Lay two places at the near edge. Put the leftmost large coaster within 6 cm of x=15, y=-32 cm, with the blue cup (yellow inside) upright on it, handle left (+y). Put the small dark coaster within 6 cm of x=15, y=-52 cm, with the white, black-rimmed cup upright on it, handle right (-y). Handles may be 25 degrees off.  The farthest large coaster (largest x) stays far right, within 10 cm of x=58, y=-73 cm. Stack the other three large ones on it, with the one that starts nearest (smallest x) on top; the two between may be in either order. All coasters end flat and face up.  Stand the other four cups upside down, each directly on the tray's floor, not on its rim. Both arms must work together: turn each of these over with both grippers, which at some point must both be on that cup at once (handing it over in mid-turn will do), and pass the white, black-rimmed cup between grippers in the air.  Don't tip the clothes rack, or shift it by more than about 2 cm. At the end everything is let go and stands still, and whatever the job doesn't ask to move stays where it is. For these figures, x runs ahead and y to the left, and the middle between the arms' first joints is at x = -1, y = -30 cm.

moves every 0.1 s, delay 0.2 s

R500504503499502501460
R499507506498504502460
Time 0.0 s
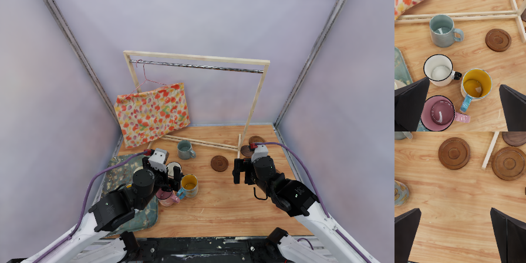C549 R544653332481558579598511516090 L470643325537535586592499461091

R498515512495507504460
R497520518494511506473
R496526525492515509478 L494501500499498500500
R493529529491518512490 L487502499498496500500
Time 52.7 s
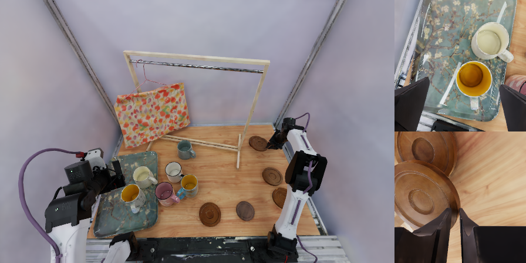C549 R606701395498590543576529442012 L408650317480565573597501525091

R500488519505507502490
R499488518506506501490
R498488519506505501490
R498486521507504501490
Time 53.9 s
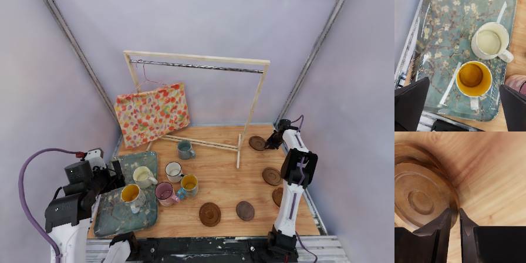C549 R609712401501592540569528433012 L408650317480565573597501525091

R497476516508502500490
R497476516508502500490
R497477515507501500490
R498480512506501500490
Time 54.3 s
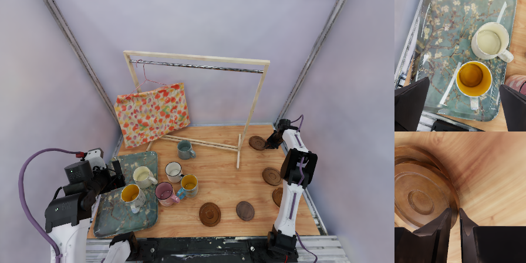C549 R608711402501591541568529433012 L408650317480565573597501525091

R500485507504501500490
R500494501
R500496499
R500496498
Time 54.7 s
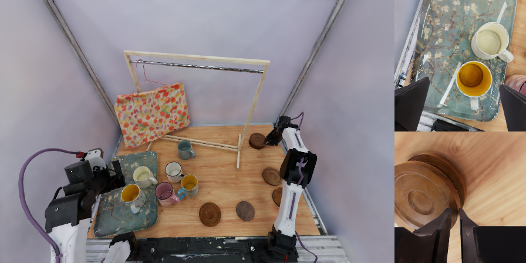C549 R608707406502589546568532434012 L408650317480565573597501525091

R501497498
R501497498
R500497498
R500497498
R500497498
R500497499
R500497498
R500497499
R500498499
R500499498
hold
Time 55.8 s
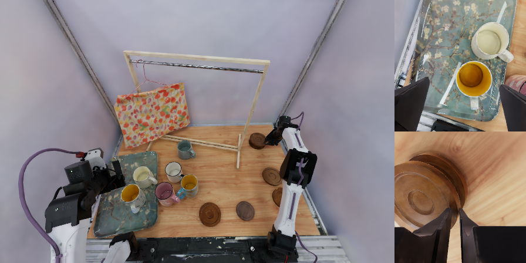C549 R608706406503589546567532434012 L408650317480565573597501525091

R500501498
R500502498
R500503498
R500503499
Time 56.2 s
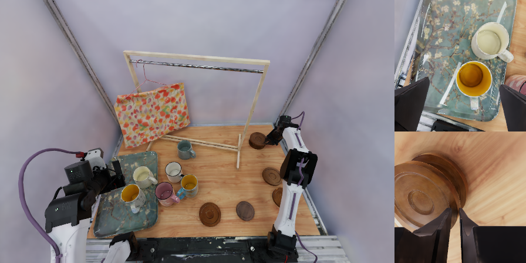C549 R608705406503589546567533434012 L408650317480565573597501525091

R500503499
R500503499
R501506500
R502509502
R503511504
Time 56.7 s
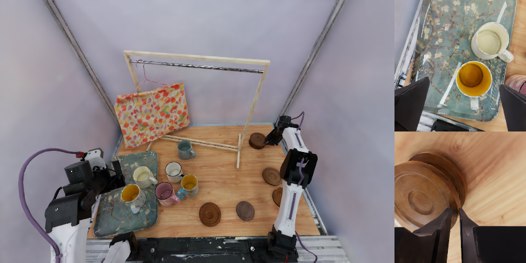C549 R608706406503589546567532433012 L408650317480565573597501525091

R503514504
R503516505
R503518505
R502518505
R502520505
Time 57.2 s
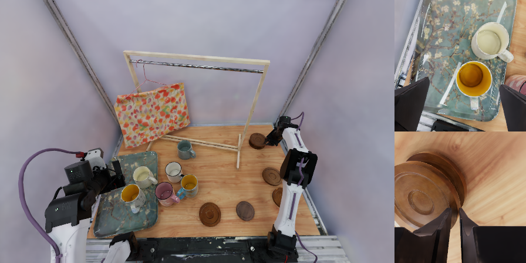C549 R608706406502589546567532433012 L408650317480565573597501525091

R502521504
R503520504
R503519504
R502518503
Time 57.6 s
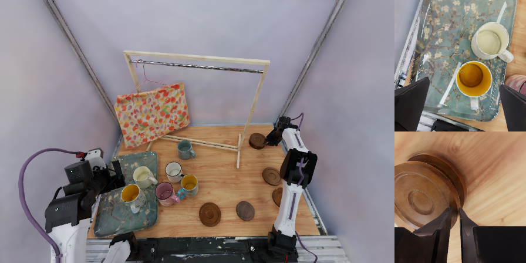C549 R608707406503589546567533434012 L408650317480565573597501525091

R502517503
R502518503
R502517503
R501516503
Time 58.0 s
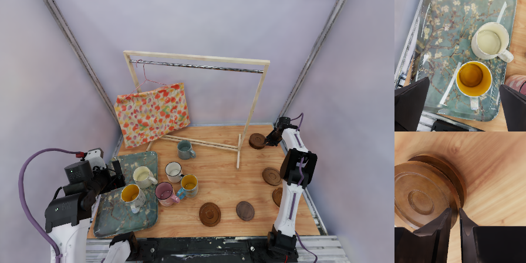C549 R608708406503588546567533434012 L408650317480565573597501525091

R501516501
R500512500
R500505500
hold
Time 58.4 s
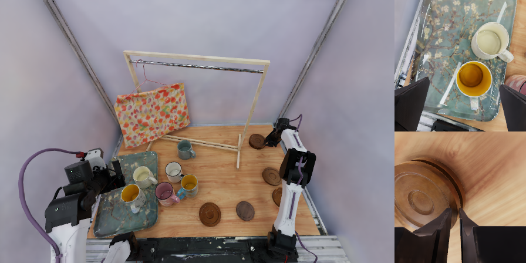C549 R608711407503589546567532434012 L408650317480565573597501525091

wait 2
R500499500499499500537
R500499500499499500537
R500498500499499500532
R500498500
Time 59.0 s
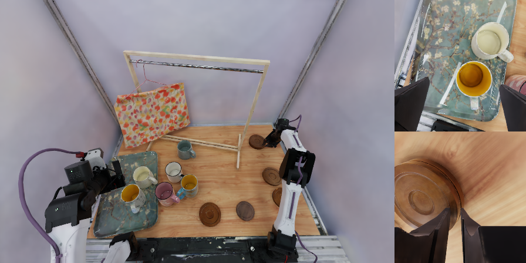C549 R608712407502589546567532433015 L408650317480565573597501525091

R500497499
R500497499
hold
hold
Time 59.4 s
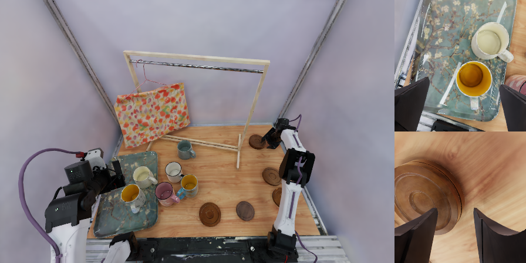C549 R608712407502589545568532434048 L408650317480565573597501525091

hold
R501488503503500499500
R502476507505500498500
R503465510508500498500
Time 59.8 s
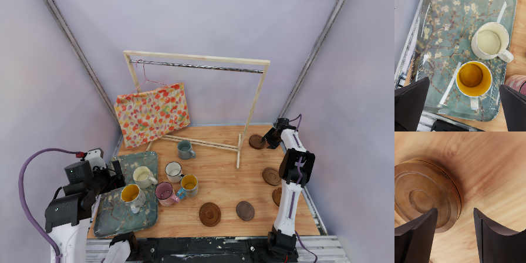C549 R608712407502589545568532434048 L408650317480565573597501525091

R504453512510500497500
R503453508509501497500
R501452504507500498500
R499446496506502499500
R498439490506504499500
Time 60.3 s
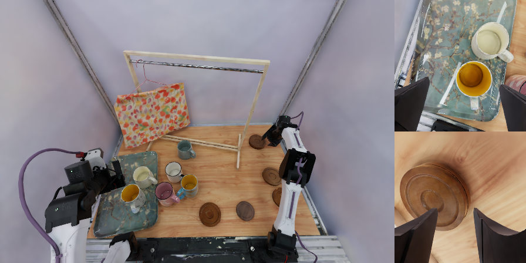C549 R609707409503588548568533435048 L408650317480565573597501525091

R494439478505508499500
R492441468504512500500
R490453458502516501500
R492465455501519501500
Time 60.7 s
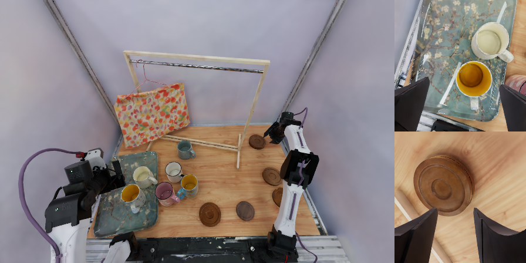C549 R608698408504587550568534435048 L408650317480565573597501525091

R493476460501518501500
R494484462502519501500
R494486463504519500500
R493488460504520500500
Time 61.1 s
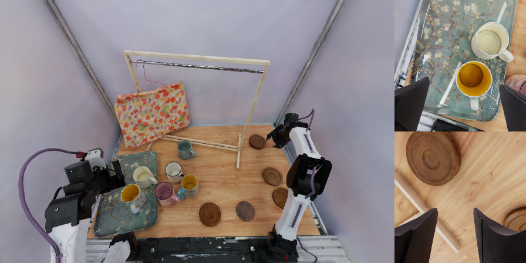C549 R606688391509588546558533425048 L408650317480565573597501525091

R494488460505520499500
R495489462506520498500
R495494461505521498500
R496499460504522499500
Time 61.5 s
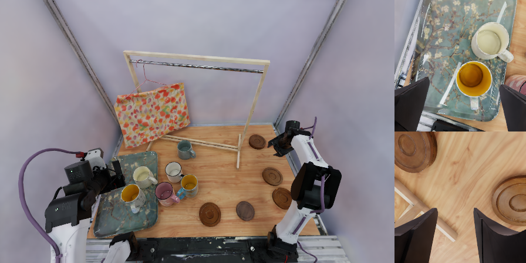C549 R604688377514590542545532417048 L408650317480565573597501525091

R497502459503523499500
R498504462503522499500
R498506461503523498500
R499509461503525498500
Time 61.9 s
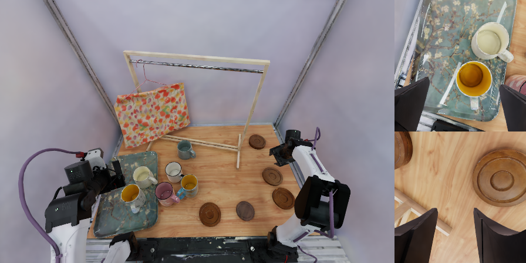C549 R602689363521590538530531410048 L408650317480565573597501525091

R500508467502522498500
R502508469503524498500
R504509469503527498500
R503516466502528498500
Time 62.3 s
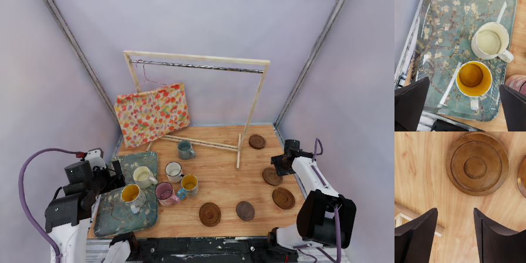C549 R601692351527590533513531406048 L408650317480565573597501525091

R504517469502527498500
R505515477502522497500
R505515485502517497500
R505514491503513496500
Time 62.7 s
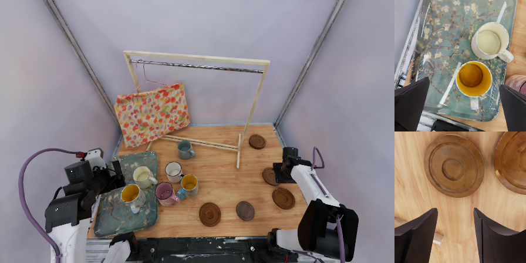C549 R602696342533591526493530405048 L408650317480565573597501525091

R505514493503511496500
R504513493503509497500
R504512494502508497500
R504511494502507497500
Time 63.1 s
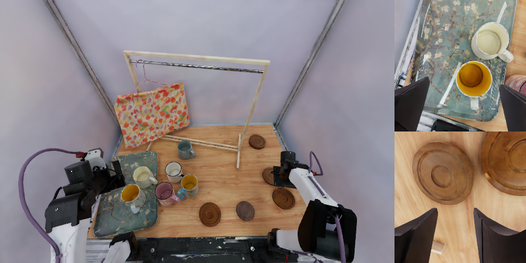C549 R602700340536590523484531406048 L408650317480565573597501525091

R504512494501507497500
R504514492500507497500
R503512492500506497500
R503511492500505497500
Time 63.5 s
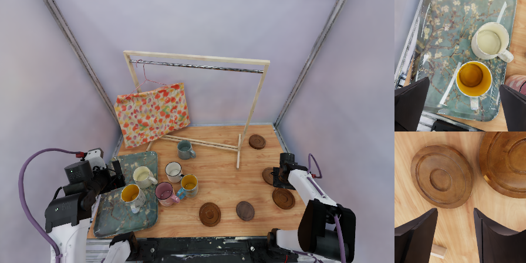C549 R602702340537590524480533408048 L408650317480565573597501525091

R502509493499504497500
R502508493499504497500
R502507493499503497500
R502507493499503497500
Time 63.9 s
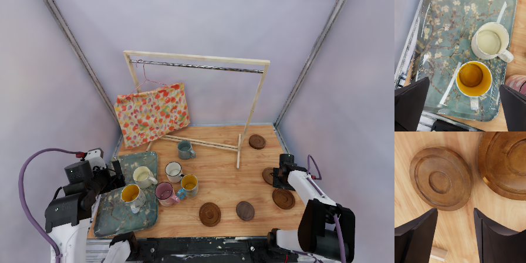C549 R603703340538590524479533408048 L408650317480565573597501525091

R502506493499503498500
R502503496
R502500499
hold
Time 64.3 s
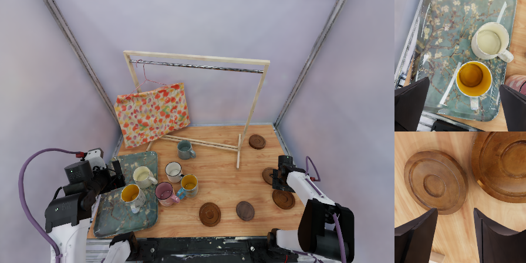C549 R603705338540589522477533408048 L408650317480565573597501525091

hold
hold
hold
R499509499500499500477
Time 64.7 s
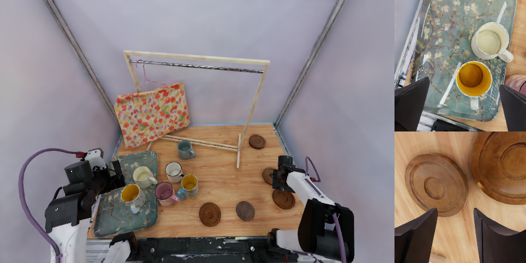C549 R604705338541589522476533409048 L408650317480565573597501525091

R498516499500499500477
R498516499500499500484
R499516502
R500515504
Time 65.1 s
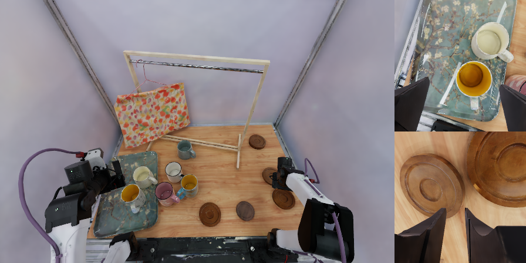C549 R603708337541589521476533409026 L408650317480565573597501525091

R500516503
R500513502
R500510503
R501510503
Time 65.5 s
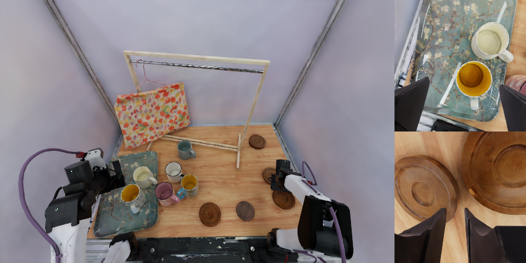C549 R603711337541589522477533409025 L408650317480565573597501525091

R500509502
R500510501
R500509501
R500510501
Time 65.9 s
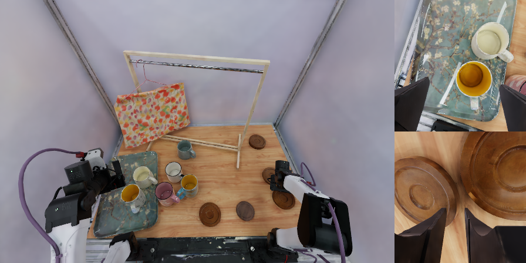C549 R603714337541588523477534409025 L408650317480565573597501525091

R500511499
R500509500
R500506500
R500505500
